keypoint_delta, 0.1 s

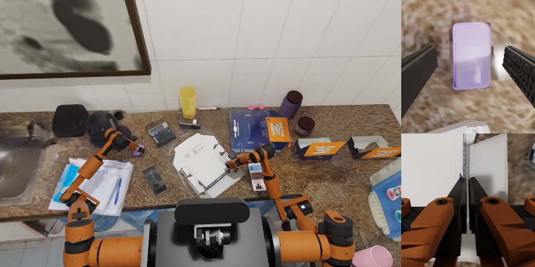R 137 1202 554, -25 91 33, 80 0 60, 2. L -369 1222 656, 13 95 27, 90 0 -44, 65. Camera 1257, -1 85 53, 100 1 0

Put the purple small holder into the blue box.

R500500500504500503496500497 L502508502504500498496499503
